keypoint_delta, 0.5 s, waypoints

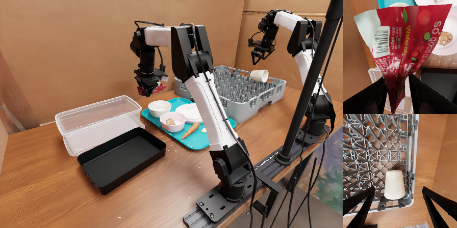R 528 264 1097, -2 96 27, 77 -16 61, 93. L -115 311 733, -14 97 21, 56 25 -79, 38. Camera 475, 0 50 87, 100 1 0

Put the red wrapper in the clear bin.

R500502501497501496503501502 L375513441440481545483495482
